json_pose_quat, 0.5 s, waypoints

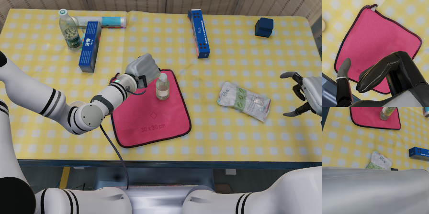R 332 -389 228, 27 57 -78, 92 10 39, 104, tips -18 68 140, -23 160 135, -30 87 92, -42 91 72, -59 88 68. L 409 64 169, 16 14 -98, 67 -74 0, 96, tips 11 67 138, 22 153 139, 32 81 94, 39 80 74, 53 87 60. Camera 12 13 855, 40 -3 -92, 1 -100 4
{"right": {"position": [0.332, -0.389, 0.228], "rotation": [0.077, -0.588, -0.737, -0.323], "gripper": 0.104, "thumb": [-0.018, 0.068, 0.140], "index": [-0.023, 0.160, 0.135], "middle": [-0.030, 0.087, 0.092], "ring": [-0.042, 0.091, 0.072], "little": [-0.059, 0.088, 0.068]}, "left": {"position": [0.409, 0.064, 0.169], "rotation": [0.037, -0.928, -0.356, -0.098], "gripper": 0.096, "thumb": [0.011, 0.067, 0.138], "index": [0.022, 0.153, 0.139], "middle": [0.032, 0.081, 0.094], "ring": [0.039, 0.080, 0.074], "little": [0.053, 0.087, 0.060]}}

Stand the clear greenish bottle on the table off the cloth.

{"left": {"position": [0.431, 0.000, 0.174], "rotation": [0.038, -0.929, -0.354, -0.099], "gripper": 0.064, "thumb": [0.008, 0.083, 0.129], "index": [0.024, 0.136, 0.140]}}
